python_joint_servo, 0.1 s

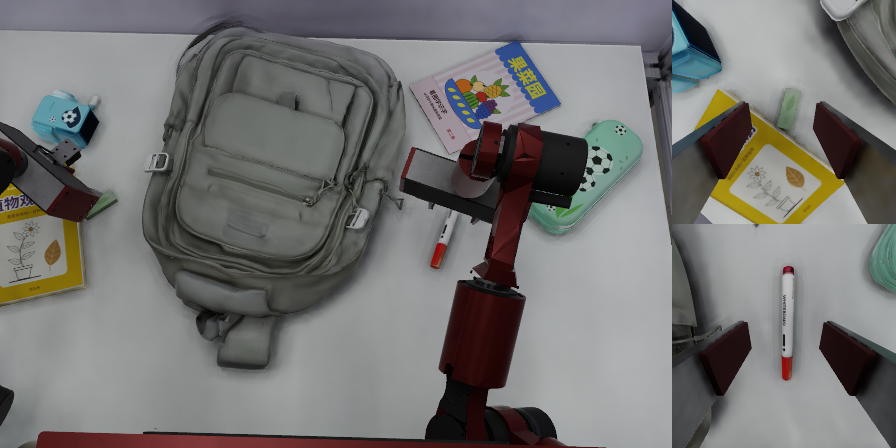R joints 122 -123 -79 -91 -39 105 8, 435 -168 70, 17 -6 -98, -33 -94 -1, 57. L joints -102 -80 112 -123 -19 114 6, 452 377 73, 22 -16 -96, -61 -79 0, 51. Camera 73 -7 969, 35 1 -94, 3 -100 0
right.servo_j([2.125, -2.142, -1.370, -1.583, -0.686, 1.838, 0.137])
right.gripper.move(0.057)
left.servo_j([-1.780, -1.398, 1.950, -2.147, -0.338, 1.982, 0.098])
left.gripper.move(0.051)

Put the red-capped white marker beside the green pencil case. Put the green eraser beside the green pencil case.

left.servo_j([-1.783, -1.379, 1.951, -2.134, -0.379, 1.973, 0.149])
left.gripper.move(0.049)
